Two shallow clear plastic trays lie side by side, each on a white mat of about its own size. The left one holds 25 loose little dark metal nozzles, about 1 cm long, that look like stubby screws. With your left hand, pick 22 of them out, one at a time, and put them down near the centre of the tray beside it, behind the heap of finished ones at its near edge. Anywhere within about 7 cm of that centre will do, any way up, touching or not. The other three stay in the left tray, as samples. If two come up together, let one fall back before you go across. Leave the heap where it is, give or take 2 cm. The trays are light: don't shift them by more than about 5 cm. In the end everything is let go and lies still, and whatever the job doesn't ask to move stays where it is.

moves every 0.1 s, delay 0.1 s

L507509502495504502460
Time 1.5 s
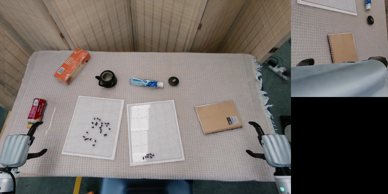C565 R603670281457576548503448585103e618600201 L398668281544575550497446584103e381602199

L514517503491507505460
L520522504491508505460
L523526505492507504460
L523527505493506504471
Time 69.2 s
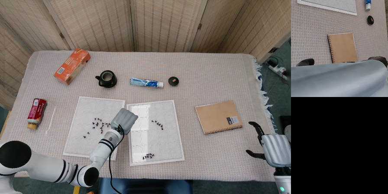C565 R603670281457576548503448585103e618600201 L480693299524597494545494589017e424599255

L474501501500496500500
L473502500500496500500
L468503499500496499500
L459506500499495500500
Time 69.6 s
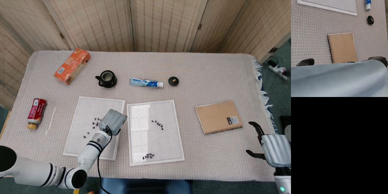C565 R603670281457576548503448585103e618600201 L469694298526596495540494592017e416599251

L473503501500497500500
L473504501500496500500
L468507500500495499500
L459510500500494500500
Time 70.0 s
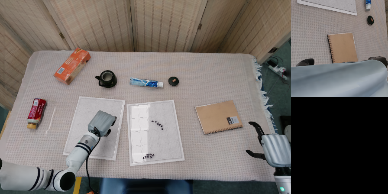C565 R603670281457576548503448585103e618600201 L457696298528596496535494594017e409599247

L472506500500496501500
L474508500500497501500
L470511500500496499500
L460515499500494500500
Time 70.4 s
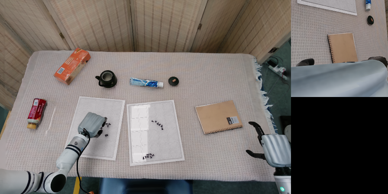C565 R603670281457576548503448585103e618600201 L446699297529596497529494595017e404601243

L473509499500497501500
L477513499499497500500
L476517500500496499500
L473519498500496501500
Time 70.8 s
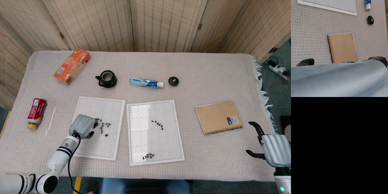C565 R603670281457576548503448585103e618600201 L435704297530595499524494597017e400604239

L481516497499497500500
L488509499
L492510499500497500500
L495512500500496500500
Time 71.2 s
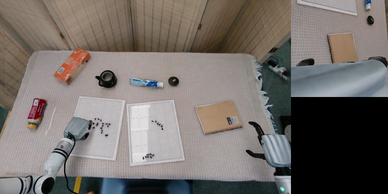C565 R603670281457576548503448585103e618600201 L428710296530595500520494598017e398608237

L496512499499496499500
L496508500
L495507500500498500500
L497505500
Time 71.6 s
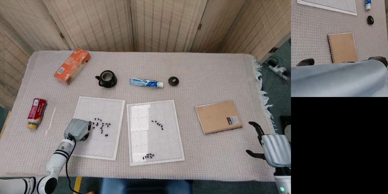C565 R603670281457576548503448585103e618600201 L427714296531595500516494599017e399612236

L499505500
L498506501
L499508501
L499505500
